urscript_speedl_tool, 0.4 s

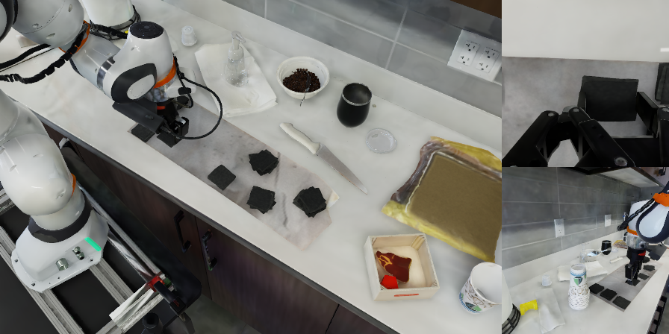R -216 980 776, -1 100 -2, -82 1 58, 52. Camera 1043, 0 82 57, 100 0 0

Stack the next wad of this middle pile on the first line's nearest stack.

speedl(in_tool([0.004, 0.133, 0.030, 0.01, -0.01, -0.05]), a=5)
rq_move(219)
